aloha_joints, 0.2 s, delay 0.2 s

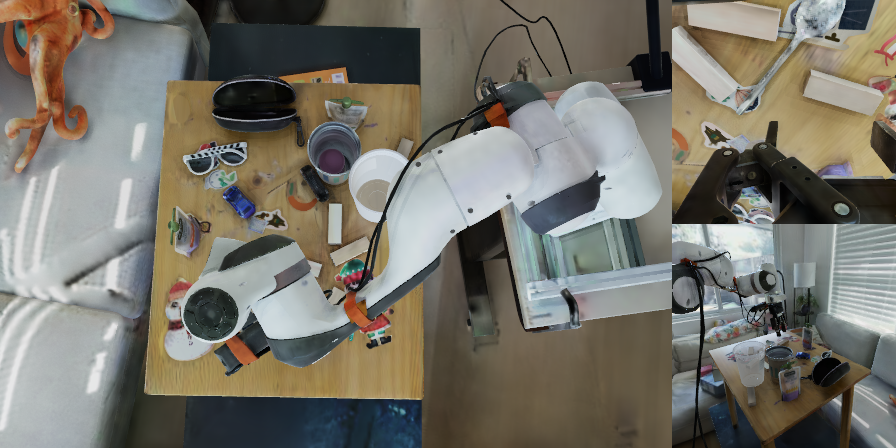R joints 15 28 1 -76 -14 102 85, 683 142 73, 3 -23 -97, 90 43 -7, 75. Camera 528 294 1235, -3 -20 -98, -99 14 0
[0.270, 0.495, 0.023, -1.324, -0.252, 1.783, 1.477, 0.85]

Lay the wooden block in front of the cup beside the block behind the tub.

[0.204, 0.299, 0.084, -1.516, -0.187, 1.742, 1.063, 0.54]
